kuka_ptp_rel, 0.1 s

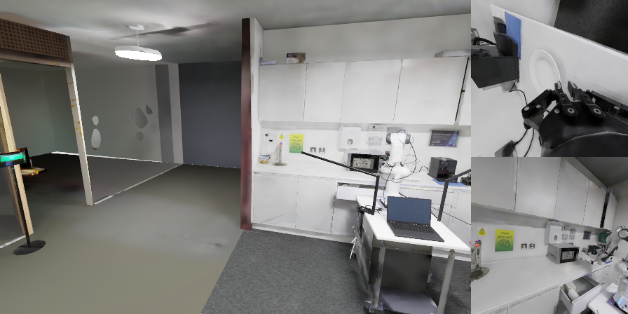R joints -35 -7 14 -155 -96 151 44, 420 -224 35, 30 -66 -68, -26 63 -73, 22. Camera -2714 901 913, 94 27 -23, 28 -96 0

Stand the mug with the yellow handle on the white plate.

PTP_REL {A1 2.56, A2 -1.98, A3 0.68, A4 -0.84, A5 9.84, A6 -1.40, A7 -4.27}
